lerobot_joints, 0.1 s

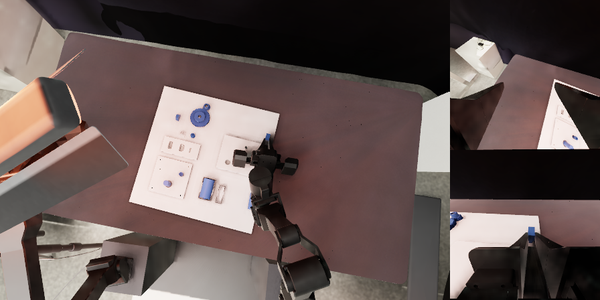R joints 25 114 35 55 25 11, 425 -130 33, 93 -3 -38, -3 -100 0, 9. L joints 18 74 80 -45 1 0, 351 363 302, 74 23 -63, 31 -95 2, 86. Camera 221 -38 965, 17 3 -98, 13 -99 -1
{"right_j1.pos": 25.2, "right_j2.pos": 113.7, "right_j3.pos": 34.6, "right_j4.pos": 54.6, "right_j5.pos": 24.8, "right_j6.pos": 10.7, "right_grip.pos": 11, "left_j1.pos": 18.3, "left_j2.pos": 73.5, "left_j3.pos": 79.7, "left_j4.pos": -45.2, "left_j5.pos": 1.1, "left_j6.pos": -0.4, "left_grip.pos": 100}

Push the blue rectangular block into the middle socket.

{"right_j1.pos": 25.3, "right_j2.pos": 111.7, "right_j3.pos": 34.7, "right_j4.pos": 52.4, "right_j5.pos": 24.6, "right_j6.pos": 10.7, "right_grip.pos": 2, "left_j1.pos": 17.0, "left_j2.pos": 73.4, "left_j3.pos": 79.1, "left_j4.pos": -45.2, "left_j5.pos": 0.7, "left_j6.pos": -1.0, "left_grip.pos": 96}
